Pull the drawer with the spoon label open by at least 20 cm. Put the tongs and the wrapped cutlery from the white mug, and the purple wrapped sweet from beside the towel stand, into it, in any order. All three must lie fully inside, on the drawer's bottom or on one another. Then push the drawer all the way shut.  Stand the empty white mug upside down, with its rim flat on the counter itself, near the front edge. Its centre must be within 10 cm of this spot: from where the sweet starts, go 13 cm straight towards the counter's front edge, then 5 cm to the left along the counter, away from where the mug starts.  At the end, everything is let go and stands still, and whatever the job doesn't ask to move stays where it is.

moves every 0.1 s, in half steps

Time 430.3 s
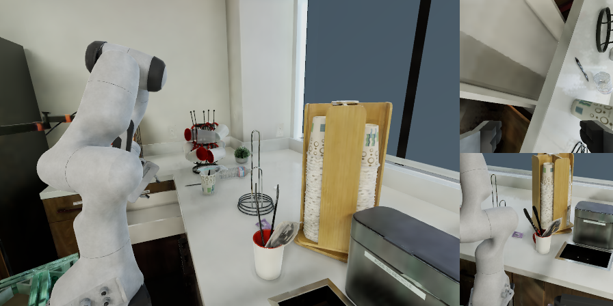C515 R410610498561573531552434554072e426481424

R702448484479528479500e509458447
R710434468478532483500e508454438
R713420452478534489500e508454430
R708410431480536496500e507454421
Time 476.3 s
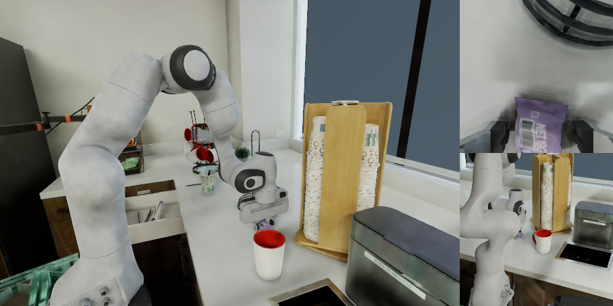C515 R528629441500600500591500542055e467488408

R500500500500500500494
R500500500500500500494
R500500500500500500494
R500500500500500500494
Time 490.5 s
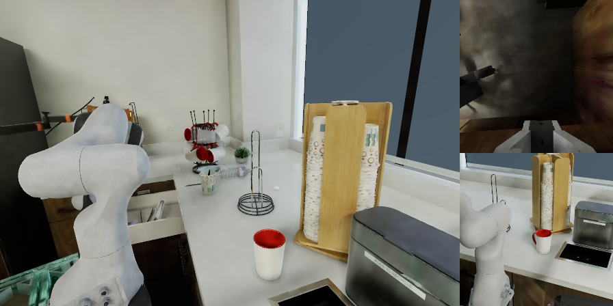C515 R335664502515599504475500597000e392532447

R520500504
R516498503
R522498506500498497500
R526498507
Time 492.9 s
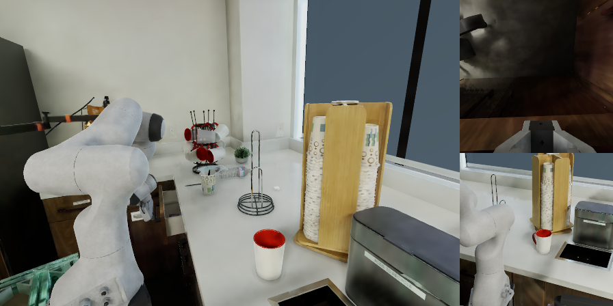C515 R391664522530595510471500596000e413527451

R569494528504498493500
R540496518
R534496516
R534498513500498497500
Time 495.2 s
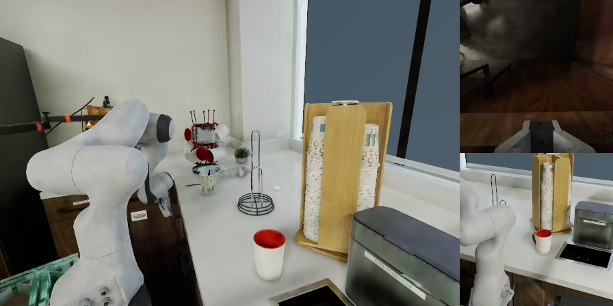C515 R412663529535593512469500595000e421529451

R512500505
R513498506
R516498506
R516498506
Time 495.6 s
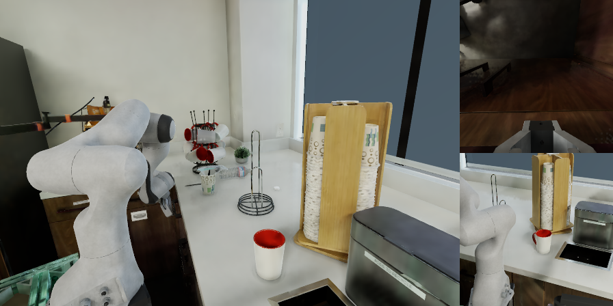C515 R414663530535593512469499595000e422529451

R518498507
R522498508
R526498509
R500500500
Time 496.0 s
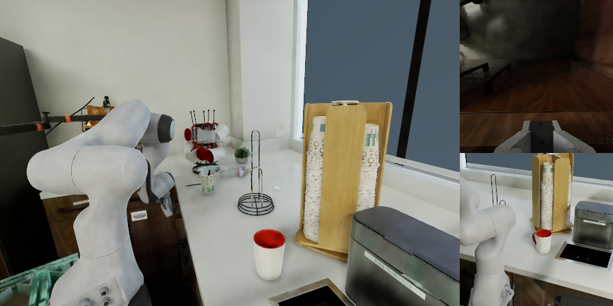C515 R414663530534593512469499595000e422529451

R500500500500500500500
hold
hold
R477492490
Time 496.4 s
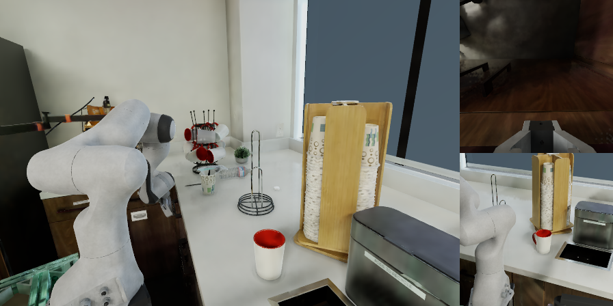C515 R413663530534593512469499595000e421528451

R453486484
R445464469499504502508
R458448463499506502508
R485422456499510507516
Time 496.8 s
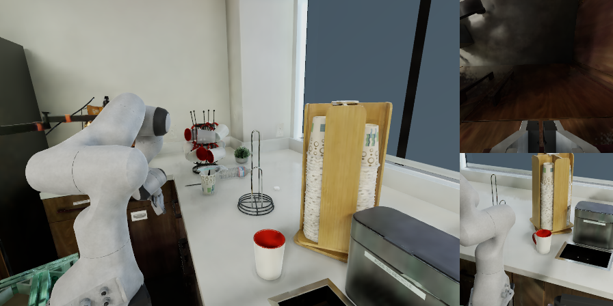C515 R404655525533594511471499596007e419520449

R499406449501514508513
R506398444499514510518
R503398442498514509513
R500404445496514510519
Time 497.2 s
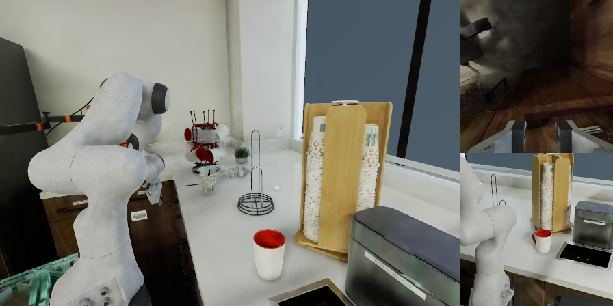C515 R404635515528596508482497598029e423500440

R503402444498514509513
R503400444499514510519
R502400443499514510513
R502402443498514509519
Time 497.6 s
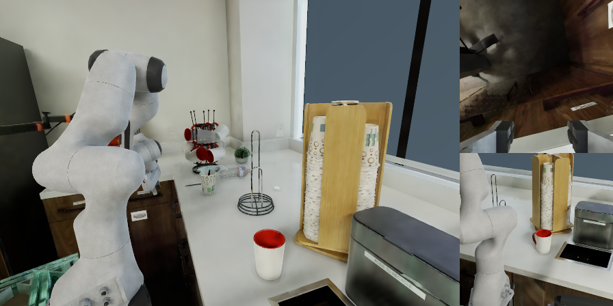C515 R405614505522597506493496600052e426483426

R503402444498514509512
R501418453498512509514
R501432459499508507509
R501470477497504503507
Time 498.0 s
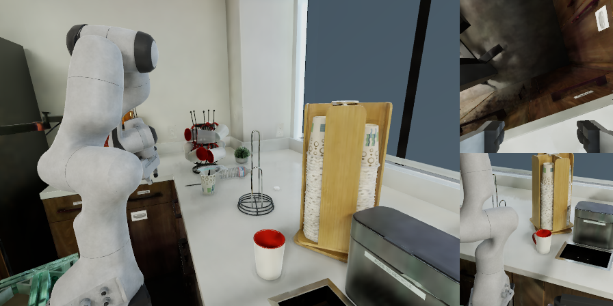C515 R406598497518598504501496600067e425472412

R499492489
R498506499
hold
hold
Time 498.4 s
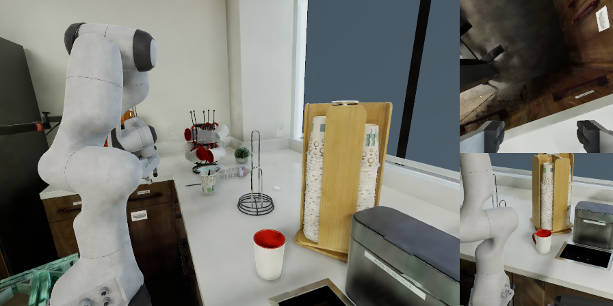C515 R406598496517598503501497600067e425471410

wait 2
R520498496500504500500e502496494
R576490492500516497500e509490481
R655478480498532493500e516482463
R718464459498546493500e519474445
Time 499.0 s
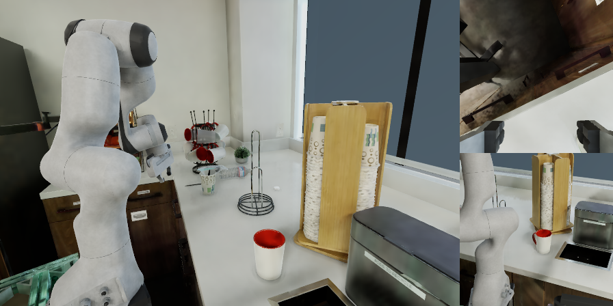C515 R428595493521598499519497598067e427469405

R753454425498556496500e519472429
R765444380501566498500e511470414
R759436335504574501500e503470402
R730432297509576508500e491474391
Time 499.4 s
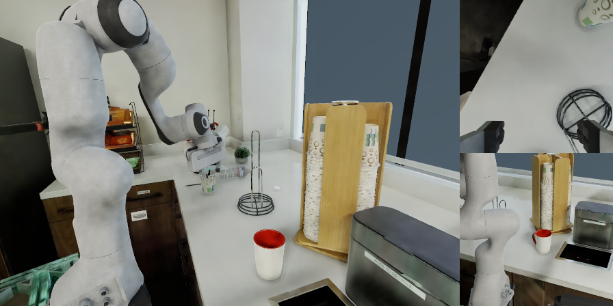C515 R484583465518598489567496574067e429463388

R688436274514576512500e476480390
R639444263522578514500e465486388
R595456265527572515500e454494391
R547472295531562513500e446502406
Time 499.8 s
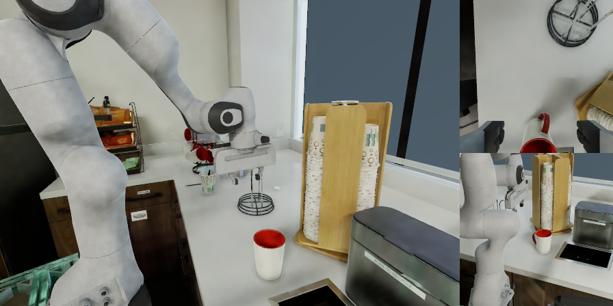C515 R512573415504600499597496525067e422461366

R518482333529552512500e448508423
R500490371528544508500e450510438
R491494410523532507500e460510455
R491498452513516503500e474506475
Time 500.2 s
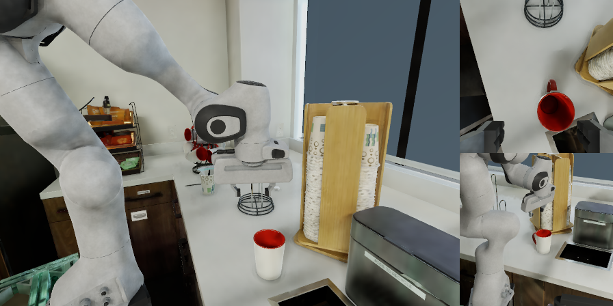C515 R513571389501599516600500495067e413462354

R495500488504504501500e494502492
R499500504
R499500504
hold
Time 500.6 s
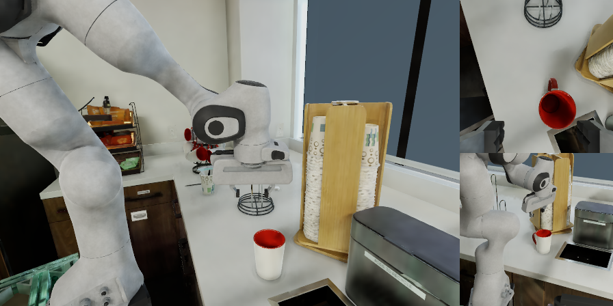C515 R512571389501599517600500495067e413462354

hold
R512524505
R523546510
R534562513
R535556512
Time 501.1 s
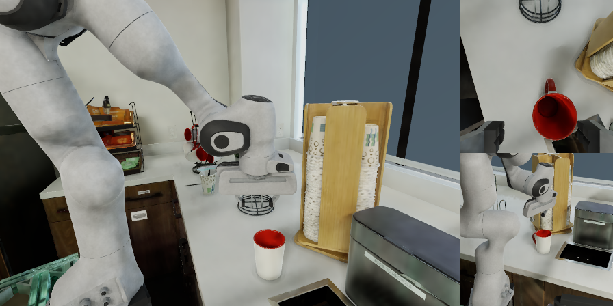C515 R517580391501599517600500494067e423461359

R522528506
R516526503
R516526506
R520536507
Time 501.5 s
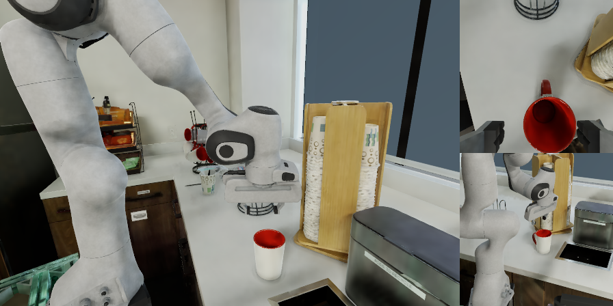C515 R520586392501599517600500494067e431461365

R516524506
R513514503
R510512501
R510518501
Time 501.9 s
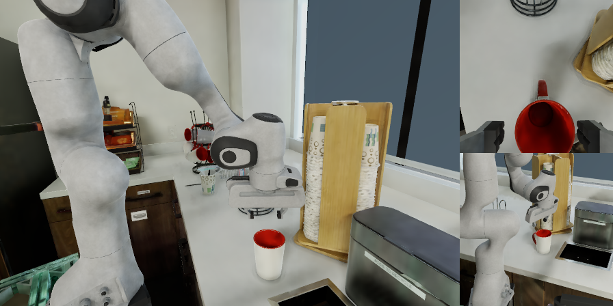C515 R522590392501599517600500494067e436462370

R510516504
R510512504
R509510502
R509512502
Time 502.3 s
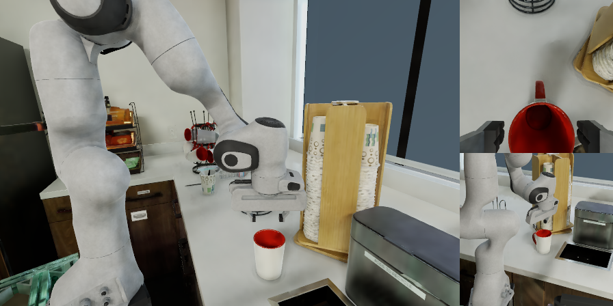C515 R524592393501599517600500494067e439463374

R506508502
R504504501
hold
hold
hold
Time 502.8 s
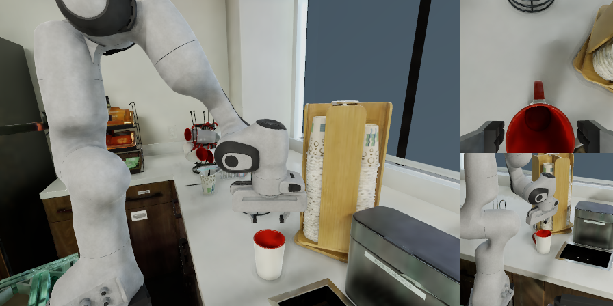C515 R524593393501599517600500494067e440463376

R503514524500500500492
R505528546500500500492
R505544555500500500485
R506544539500500500495
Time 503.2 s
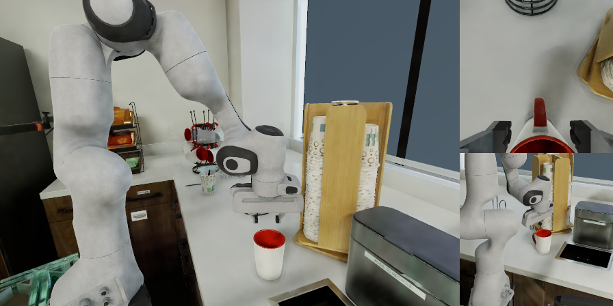C515 R524599402500599517600500494047e445465383

R506530521500500500494
R503524508
R503526503501500498496
R501528496
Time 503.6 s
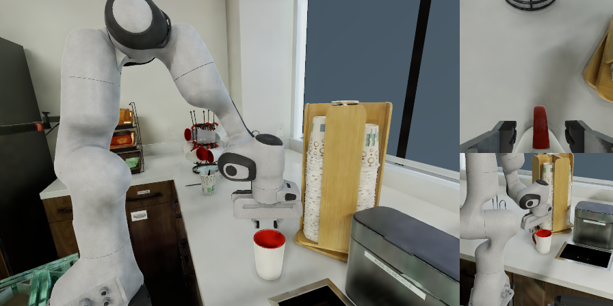C515 R525605403501599517600500494041e449468389

R503522500
R503508503500500500505
R502508501
R501512498
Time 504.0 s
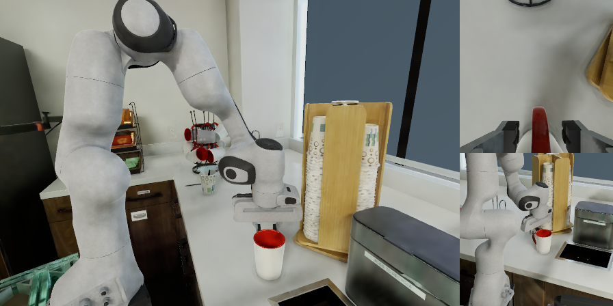C515 R525608404501599517600500494039e451470391

R501516498
R503516500
R502512501
R502506501500500500461
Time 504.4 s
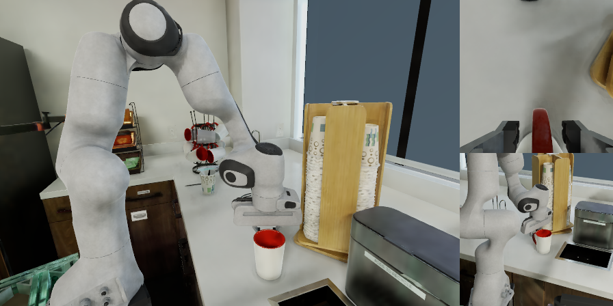C515 R525610404501599517600500494032e453471393

R503502500500500500461
R503498500500500500476
R501500498500500500485
R501500498500500500485
R501500498500500500485
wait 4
R492472506502496501490
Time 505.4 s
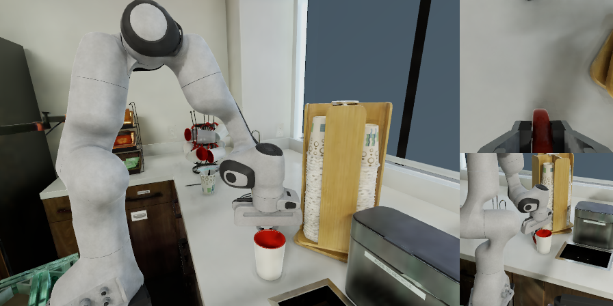C515 R525610404501599517600500495016e453471392

R481446513502492501490
R459448526500482500490
R441476531500474500490
R435504536497474500490
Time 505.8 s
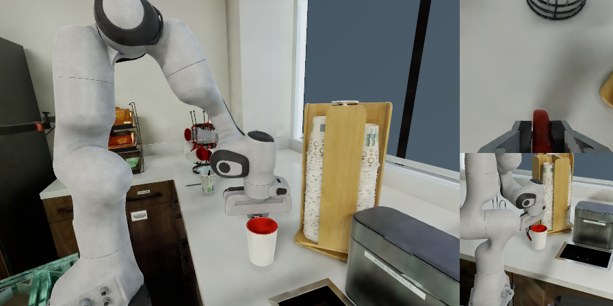C515 R516603409497599517599501510016e444466386

R440500538498474499490
R439494537501472498490
R439496534503472500490
R442500534501474498490
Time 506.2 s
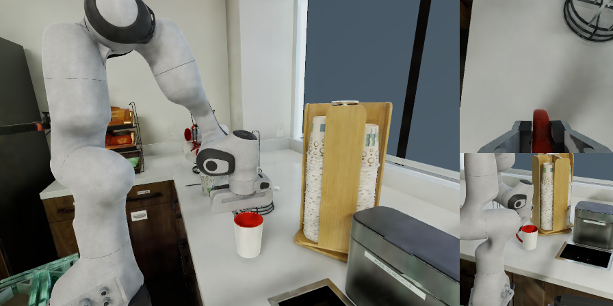C515 R504603417494598516595501531016e440464384

R442498537500474500490
R439498537500472500490
R440496536501472498490
R440498536501474498490
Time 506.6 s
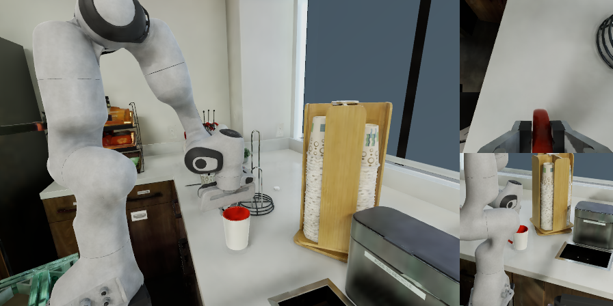C515 R491603425491598515586501551016e436463383

R439498537500474500490
R439498537500472500490
R440498536501472498490
R440498536501474498490
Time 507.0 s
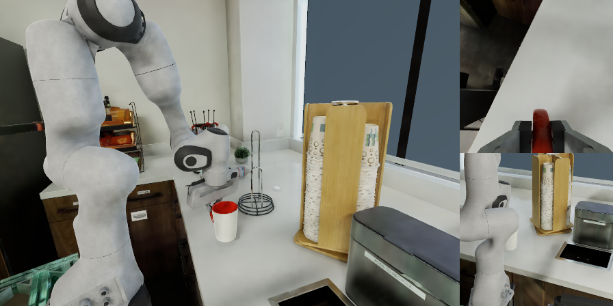C515 R479603433488599512574501568016e432462383

R440498536500474500490
R440498536500472500490
R443498535500474500490
R465498520500486500490
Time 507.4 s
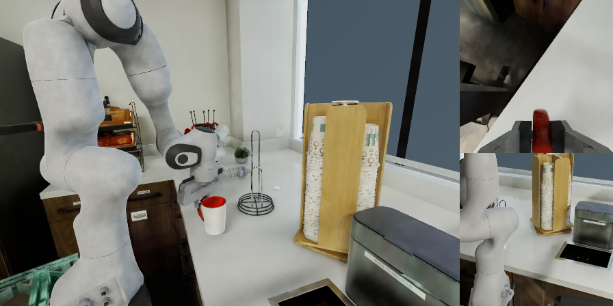C515 R467603440486599509559501580016e429462384

R470500516502488501490
R470500516503484500490
R463502521502486501490
R478512513500494500490
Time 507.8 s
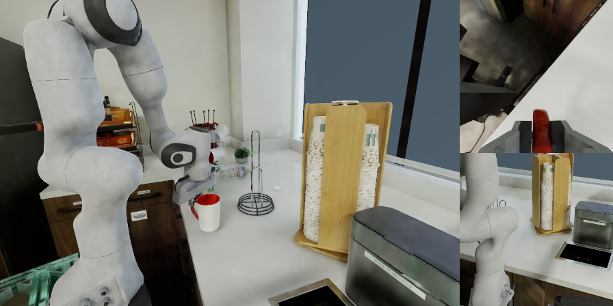C515 R461604444484598508551501586016e428462386

R496520502
R500522503
R495516506501498498490
R496510505
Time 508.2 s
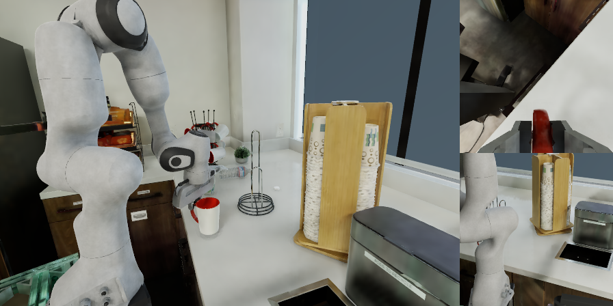C515 R461608444485598508550501586016e429463391

R500512500
R500514500
R499516502
R499510502
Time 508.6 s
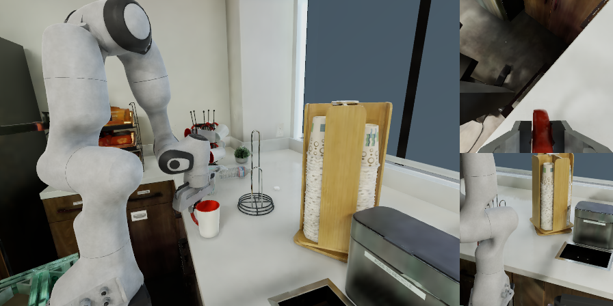C515 R461610444485599508550501586016e430464394

hold
hold
R500500500500500500520
R500500500500500500520
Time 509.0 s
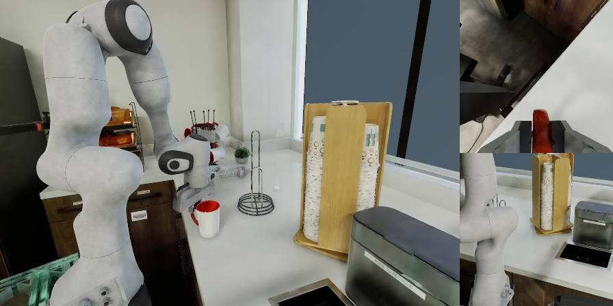C515 R461611444485599508550500586025e430465395

R500500500500500500520
hold
hold
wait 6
R500502500495500490500
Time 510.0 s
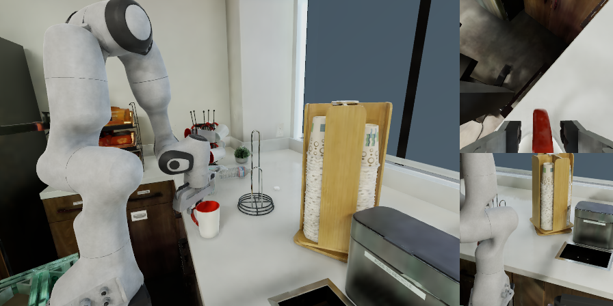C515 R461611444486599508550500586036e430465395

R500502500489500480500
R498506499481500470500
R500506497481500467500
R508506497479500463500
